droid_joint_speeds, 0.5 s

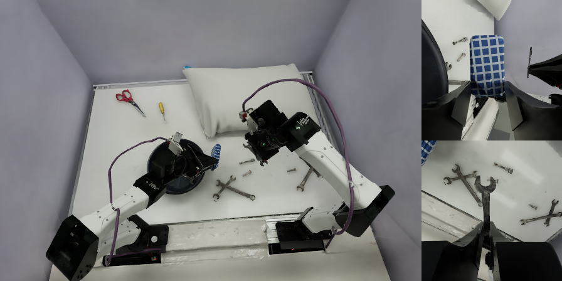R joints 38 82 93 -77 0 4, 215 -126 242, 29 23 -93, 57 -82 -3, 10. L joints -37 61 25 18 16 -72, 225 38 170, 56 -78 -30, 0 -35 94, 53. Camera -111 41 969, 47 -1 -88, -3 -100 -1

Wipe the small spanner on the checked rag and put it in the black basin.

[0.01, 0.04, 0.06, -0.03, 0.00, 0.02, 1.00, -0.29, 0.30, 0.18, 0.12, 0.01, -0.01, 0.86]
